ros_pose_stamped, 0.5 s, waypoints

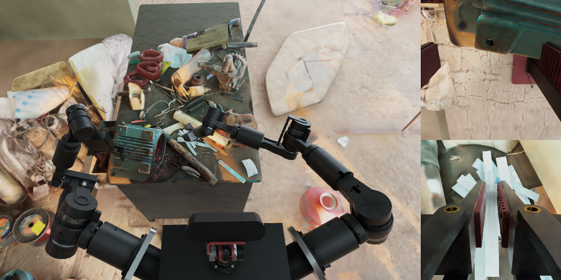R 575 150 56, 47 31 -83, 54 -84 -1, 11. L 376 463 181, 1 1 -100, 0 -100 -1, 86. Camera -141 22 1213, 51 1 -86, -2 -100 -2
right_pose: {position: {x: 0.5754, y: 0.1501, z: 0.0557}, orientation: {x: -0.917, y: -0.270, z: -0.280, w: 0.086}}
right_gripper: {position: 0.0106}
left_pose: {position: {x: 0.3756, y: 0.4633, z: 0.1806}, orientation: {x: -1.000, y: -0.001, z: -0.006, w: 0.003}}
left_gripper: {position: 0.0856}

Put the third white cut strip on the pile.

right_pose: {position: {x: 0.5989, y: 0.1643, z: 0.0541}, orientation: {x: -0.882, y: -0.340, z: -0.305, w: 0.118}}
right_gripper: {position: 0.0082}
left_pose: {position: {x: 0.3756, y: 0.4633, z: 0.1804}, orientation: {x: -1.000, y: -0.002, z: -0.005, w: 0.003}}
